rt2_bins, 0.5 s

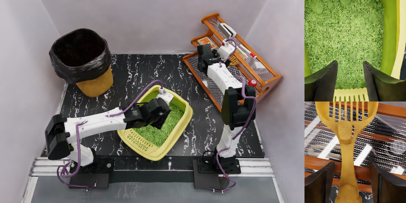R 476 -343 182, 53 -72 -45, -80 -60 1, 55. L 183 -15 172, 53 -40 -74, -60 -80 1, 43. Camera -185 3 956, 50 1 -86, 1 -100 -1

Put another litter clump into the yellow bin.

0 118 139 149 128 128 128 91 126 127 88 127 128 128 127
